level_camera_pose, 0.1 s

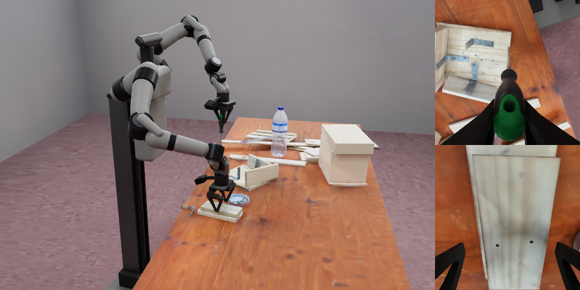R 15 799 1506, 0 100 -1, 41 1 91, 88. L 24 564 1873, 0 100 0, -79 0 62, 24. Camera 847, 0 34 94, 100 0 0
R504700627500600499541501591088 L506641718500600500421500562024

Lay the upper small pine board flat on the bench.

R504701627500600500541500591090 L506641718500600500421500562013
